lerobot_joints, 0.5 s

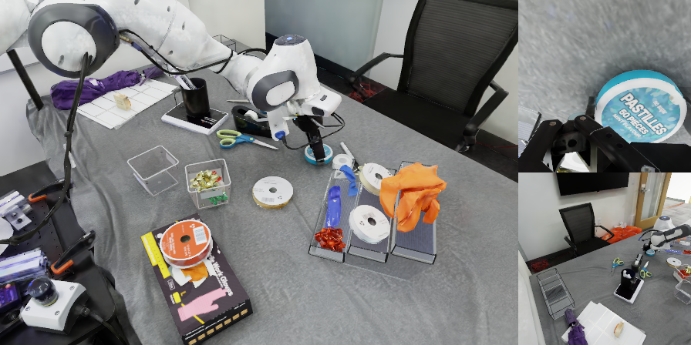R joints -8 68 -7 -62 0 144 20, 800 -187 10, 22 -13 -97, 52 85 0, 77. Camera 234 -709 631, 42 61 -67, 80 -60 -4
{"j1.pos": -8.1, "j2.pos": 68.2, "j3.pos": -6.5, "j4.pos": -61.8, "j5.pos": 0.4, "j6.pos": 143.9, "j7.pos": 20.2, "grip.pos": 88}

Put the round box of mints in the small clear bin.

{"j1.pos": -7.9, "j2.pos": 64.6, "j3.pos": -6.6, "j4.pos": -64.6, "j5.pos": 0.3, "j6.pos": 143.1, "j7.pos": 20.0, "grip.pos": 42}
